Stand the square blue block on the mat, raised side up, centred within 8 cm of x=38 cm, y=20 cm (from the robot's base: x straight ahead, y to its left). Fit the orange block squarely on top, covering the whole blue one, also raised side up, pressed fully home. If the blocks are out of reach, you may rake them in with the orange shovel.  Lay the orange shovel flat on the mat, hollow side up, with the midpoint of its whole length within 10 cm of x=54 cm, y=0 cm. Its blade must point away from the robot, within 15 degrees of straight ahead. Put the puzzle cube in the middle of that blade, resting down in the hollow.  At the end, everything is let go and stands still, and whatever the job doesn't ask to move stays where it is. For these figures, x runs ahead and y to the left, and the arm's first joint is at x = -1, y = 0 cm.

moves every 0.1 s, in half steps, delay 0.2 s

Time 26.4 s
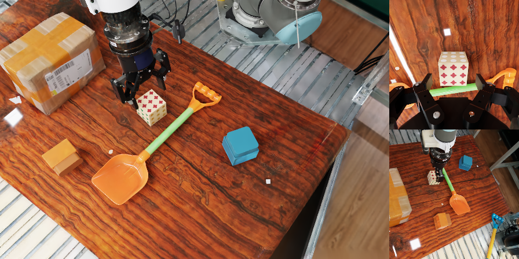C561 R483675364515598485427500431080

R500506498
R500512500
R500530500
R500544500
R500540500
R500528500
R502512502500500500460
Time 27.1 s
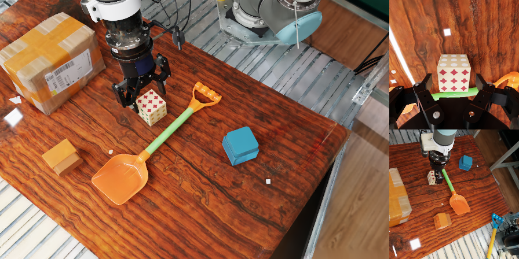C561 R483681364515598485428500431080

R502508500500500500460
R502502500500500500460
R500500500500500500460
R500500500500500500460
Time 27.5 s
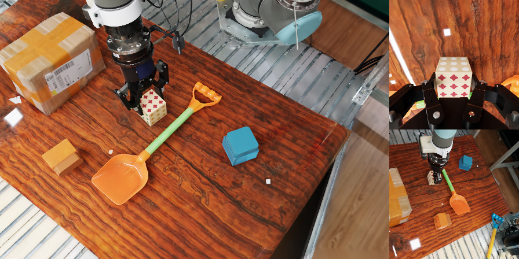C561 R483682364515598485428500431056

R500500500500500500460
R500500500500500500460
hold
R500492500
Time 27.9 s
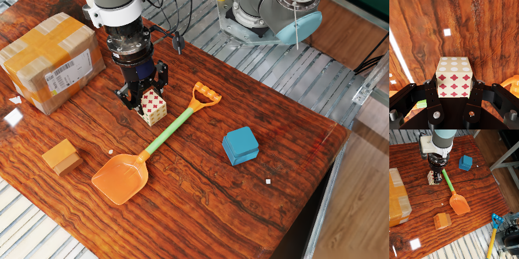C561 R483682364515598485428500431056

R500484500
R500450496500494502490
R497422490500490504490
R490412465505460509490
R485422443510436513490
R479452416511406521490
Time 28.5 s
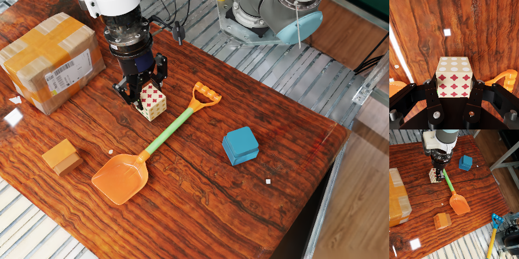C561 R483669360513599489438500421056

R478476406509396523490
R475496396505386528490
R473498395501386528490
R473500395496386529490
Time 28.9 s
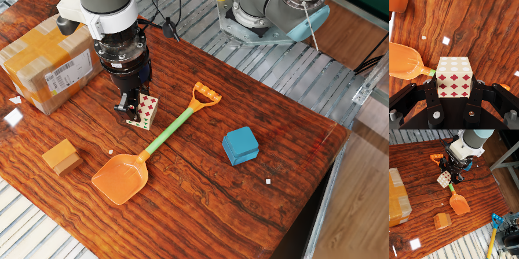C561 R478665343502600500500500400056

R475500394491388527490
R476510402487396524490
R481522412486404520490
R489542441489436511490
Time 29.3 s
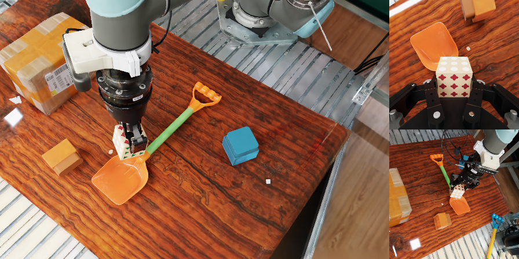C561 R474666325488599490564500423056

R493554463495462507490
R499546488498488500490
R497530494
R500512500
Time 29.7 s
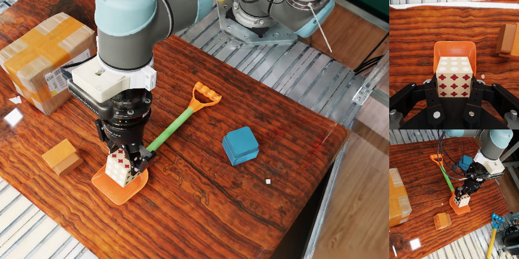C561 R473674318487598483580500440056

R498506500
hold
hold
hold
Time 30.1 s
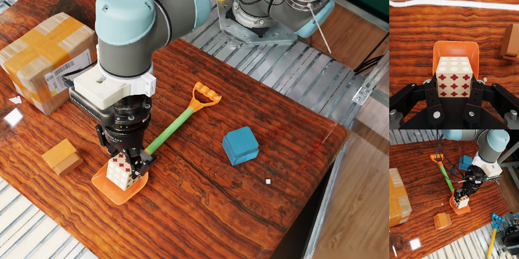C561 R473675318488598483580500440056

R498502500
R498506500
R500514500
R500520500498500502490
R500516500
R500512500
hold
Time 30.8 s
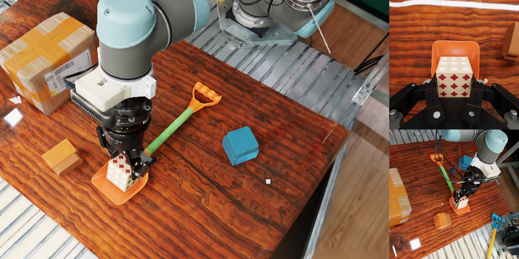C561 R472678318487597482580500440056

hold
R500502500500500500517
R500502500500500500517
R500500500500500500517
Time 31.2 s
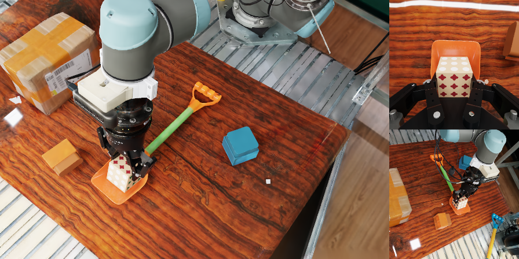C561 R472678318487597482580500440056

R500500500500500500513
hold
hold
R500490500
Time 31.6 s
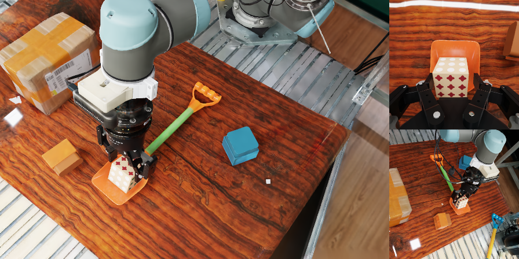C561 R472678318487597482580500440073

R500480500
R494444501507494495500
R486414502513486490500
R457410507527454487513
R434432516536428483513
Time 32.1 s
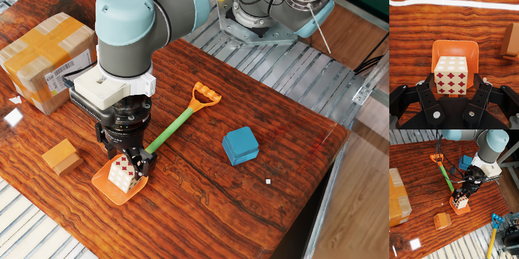C561 R471668319491599487584500446074

R408464520543402487512
R402484522541396491500
R396508525557390501500
R395514527572390511500
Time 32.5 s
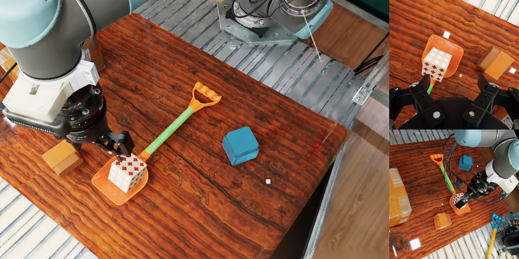C561 R458661322500600508600500493086

R400536523576396527500
R406552520569404534500
R437548512544436529500
R465532506525462519500
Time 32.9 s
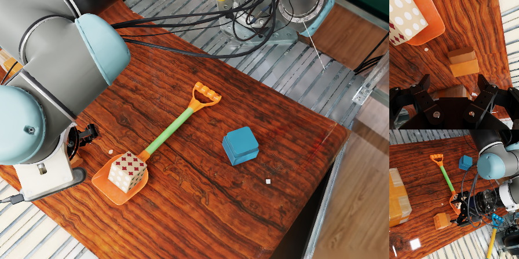C561 R439667326471586542582501557086

R488512501507488507500
R496504500502494502500
R498494498
hold
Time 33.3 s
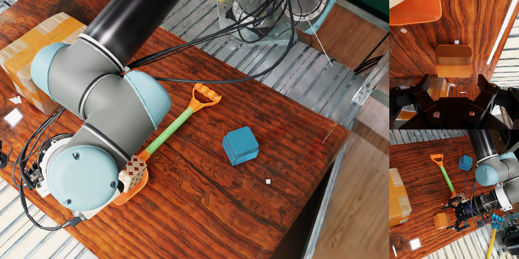C561 R434671327457578545572500570086

hold
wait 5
R500502502500504500500
R500508502500508500500
R500528502500506500500
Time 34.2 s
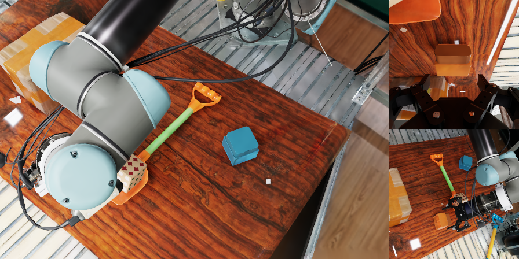C561 R434671327457578545572500569086

R500548502
R500558502
R500560502
R500544502
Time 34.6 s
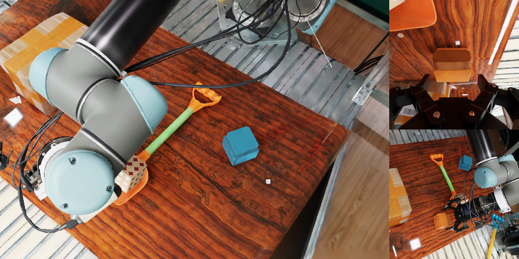C561 R434678327458579545574500568086

R500530502
R500514502502500500460
R502510502502500500460
R500506504502500500460
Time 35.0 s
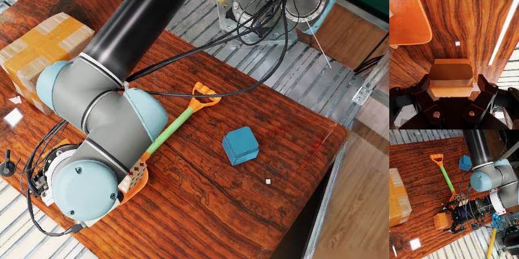C561 R434682327458578546574500568077

R502504502502500500460
R502504502500500500460
R502504502500500500460
R502504502500500500460
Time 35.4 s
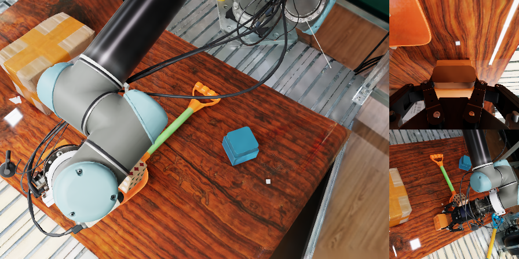C561 R434682327458578546574500568062

R502504500
R502504502
R502504502
R502504500
R502504500
R502498500
R502490500
R506456501
R506424499500498498490
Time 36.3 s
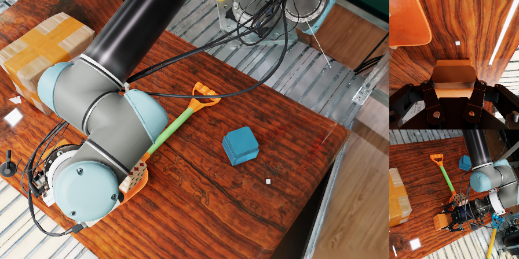C561 R434681328458578546574500568062

R536392500489488489490
R565386502479478478490
R610402508467464464490
R630424510462456454490
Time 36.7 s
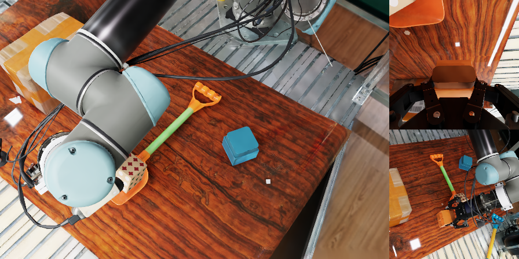C561 R440666328460583539569500572062

R651460512463450444490
R651480512464450440490
R655498513472450437490
R655500515474450437490
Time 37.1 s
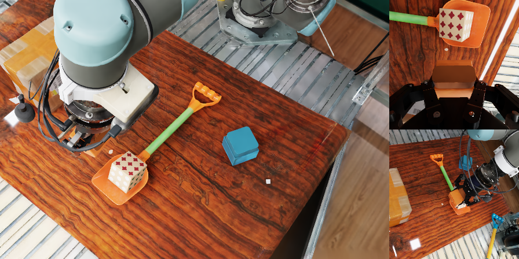C561 R465656329484598509545499589062

R655500515482450434490
R653498517486450433490
R653502517494450432490
R653508517498450432490
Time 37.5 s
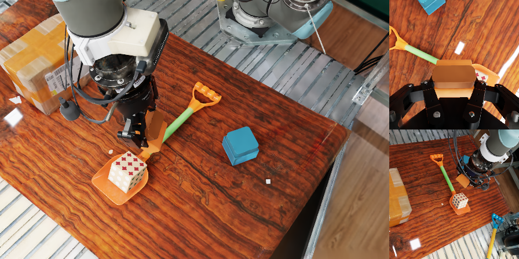C561 R497656332530595497511499599062

R653530517504450431490
R653548517507450431490
R641564517512454438490
R627564514515458444490
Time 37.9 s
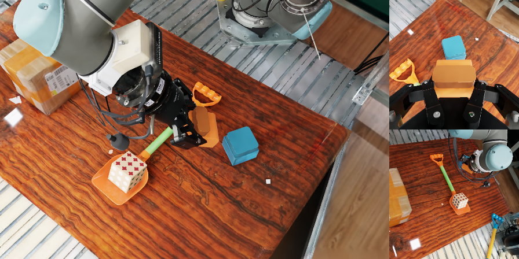C561 R522661335563577512483499598062

R584546510512472464490
R551528506507484477490
R516510502503496494490
R508504501
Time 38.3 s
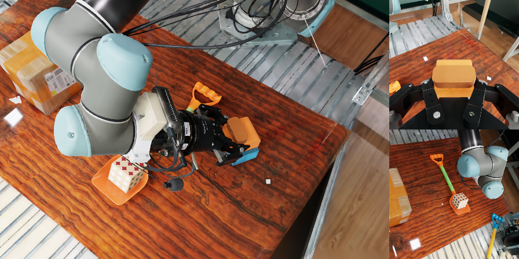C561 R539669338576557530463500593062

hold
hold
hold
R502502500498498500490
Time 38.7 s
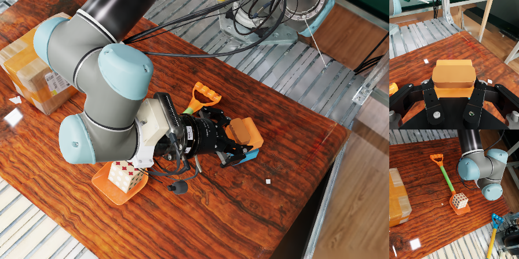C561 R540670338577556531463500593062

R502504500
R502506500
R500506500
R500506500
R500508500
R500508502
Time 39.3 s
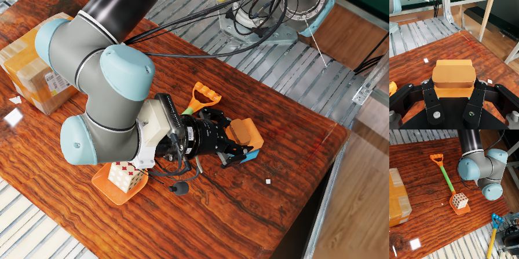C561 R540671337577556531462500593062

R500508502
R500508500
R500510500
R500510500
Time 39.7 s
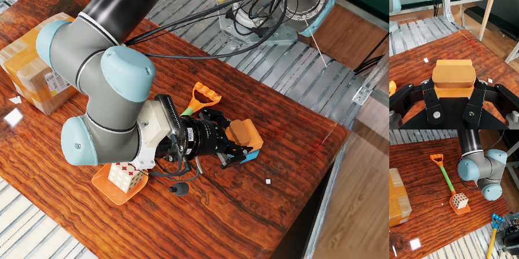C561 R540672337577556531462500593062

R500508502
R500508502
R500508502
R500510500
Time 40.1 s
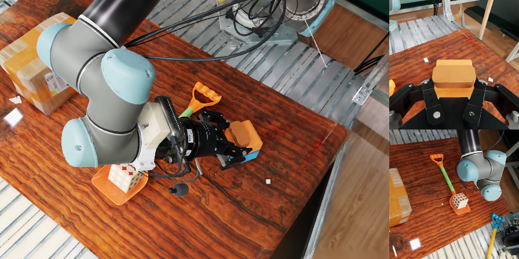C561 R540673337577556531462500593062

R500510500
R500510500
R500510502
R500510502
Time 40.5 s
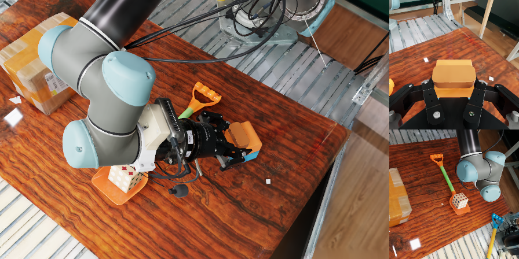C561 R540675337577556531462500593062

R500510502
R500510500
R500512500
R500500500
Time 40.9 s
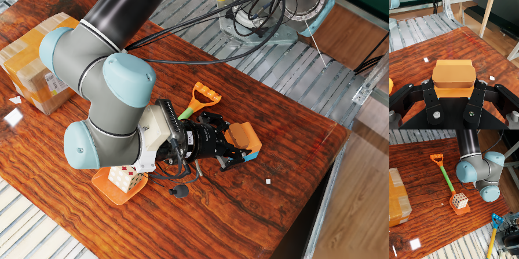C561 R540675337577556531462500593062

R500500500
hold
hold
hold
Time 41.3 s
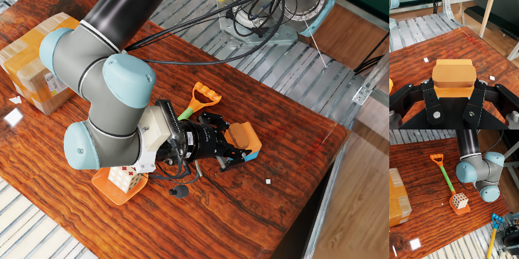C561 R540675337577556531462500593062

R500500500500500500520
R500500500500500500520
R500500500500500500520
R500500500500500500515
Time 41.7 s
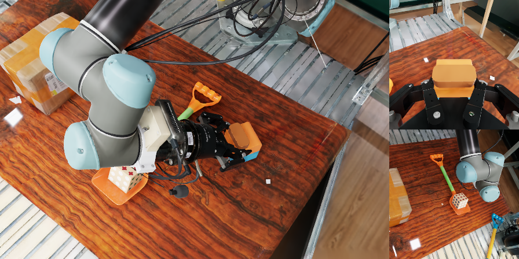C561 R540675337577556531462500593074

hold
hold
hold
hold
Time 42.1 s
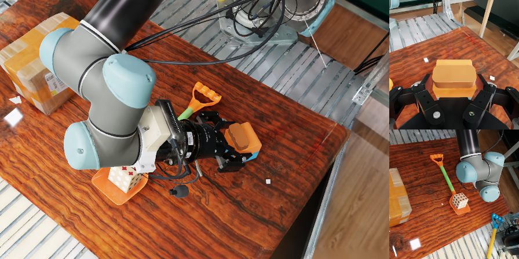C561 R540675337577556531462500593082

R500494500
R500486500
R498454498
R494424497
R479406493
R468406488
R460434485
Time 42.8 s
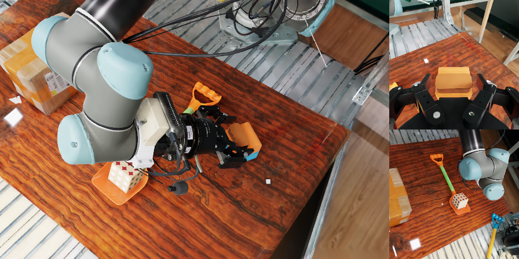C561 R539664337577556531462500592082

R460462485
R470488490
R481494494
R494500499
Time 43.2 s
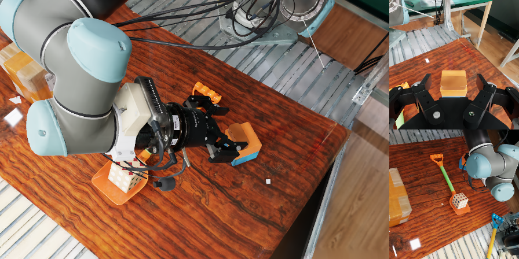C561 R532655334577556531462500592082

R496500500
hold
hold
hold
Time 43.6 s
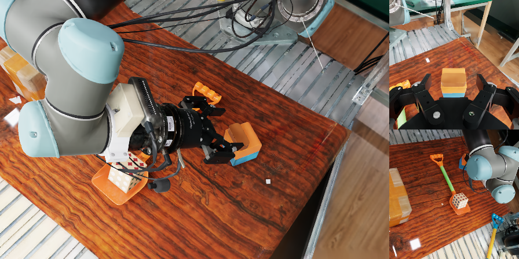C561 R531655334577556531462500592082

hold
hold
hold
hold
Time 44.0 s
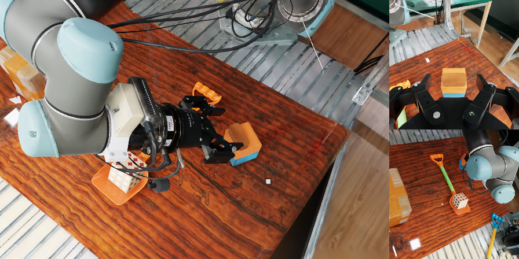C561 R531655334577556531462500593082

hold
hold
hold
hold
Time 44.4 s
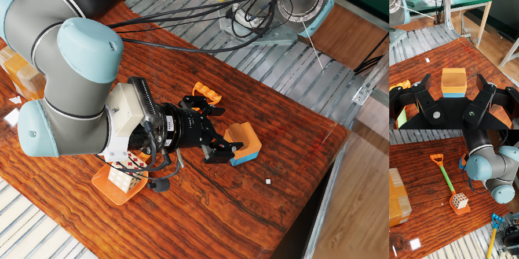C561 R531655334577556531462500593082

hold
hold
hold
hold
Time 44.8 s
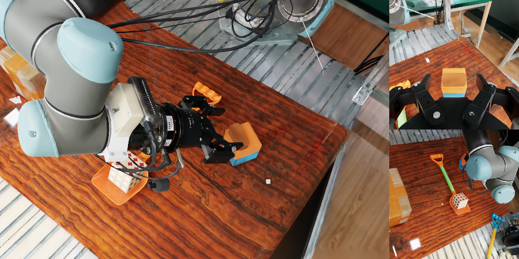C561 R531655334577556531462500593082

done
